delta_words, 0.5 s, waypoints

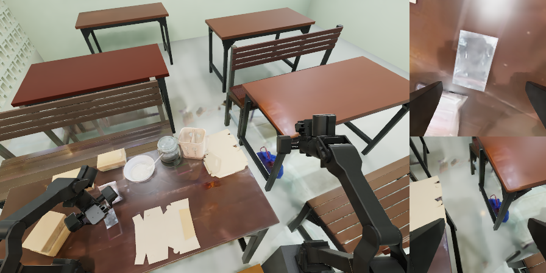R 321 579 487, -4 65 76, 100 1 4, 86. L -448 801 307, 2 100 2, -68 3 -73, 85. Camera 854, -2 75 67, 100 3 0

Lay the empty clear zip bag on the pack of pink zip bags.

R tipaway 0 L right 19 down 11 near 2 tipnear 1 cw 12 tipleft 1 open 1
